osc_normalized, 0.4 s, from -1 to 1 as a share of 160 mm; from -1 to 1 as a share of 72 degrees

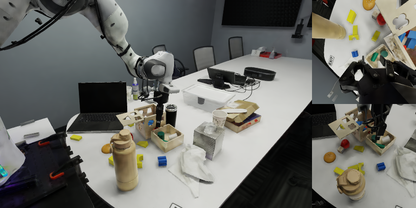R 608 -91 152, -21 -9 -97, 68 71 -21, 60. Camera 124 -655 630, 57 69 -44, 76 -64 -1

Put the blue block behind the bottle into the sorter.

[-0.202, -0.478, -0.269, 0.083, -0.042, 0.086, -0.37]
